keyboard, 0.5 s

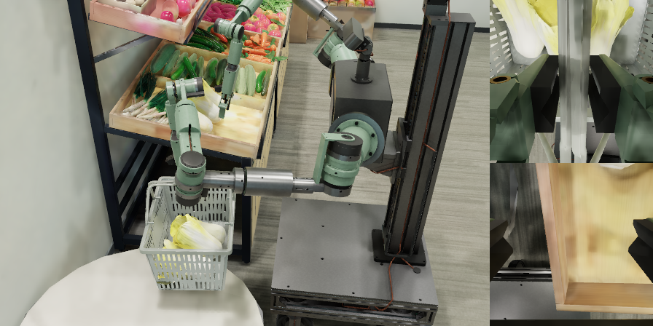R -84 1017 1837, -19 98 -9, 18 12 98, 73. L -180 1004 1347, 10 100 0, 3 0 100, 18. Camera 1407, 0 56 83, 100 0 0

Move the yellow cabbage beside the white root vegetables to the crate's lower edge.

R> a49 f8 w46 i2 e1 j2 z2 L> a59 f9 s118 q5 x18
